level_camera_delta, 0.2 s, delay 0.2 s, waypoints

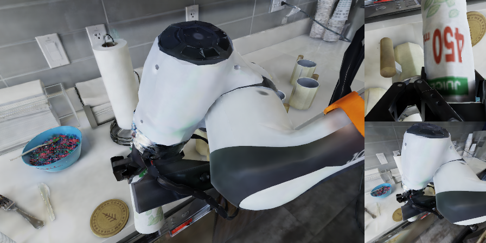R -106 380 269, -34 91 22, -88 -23 -42, 57. Camera 521, -3 65 76, 100 5 0

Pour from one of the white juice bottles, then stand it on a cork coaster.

R491497496508477514461
